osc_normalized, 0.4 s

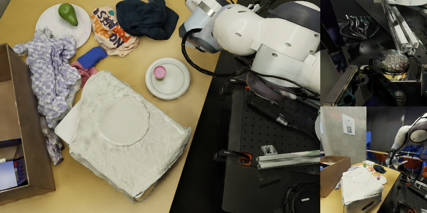R 257 -217 140, -85 32 -42, 35 94 0, 66. Camera 513 372 1274, 6 -29 -96, -98 -19 0

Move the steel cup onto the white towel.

[0.010, 0.002, 0.058, -0.006, 0.003, -0.007, 0.40]
